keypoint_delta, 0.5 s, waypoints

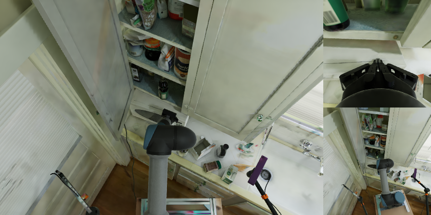R 77 1445 678, 31 67 68, 91 0 -42, 1. Camera 1729, 0 89 45, 100 0 0

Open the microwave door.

R473501461515500495506500497
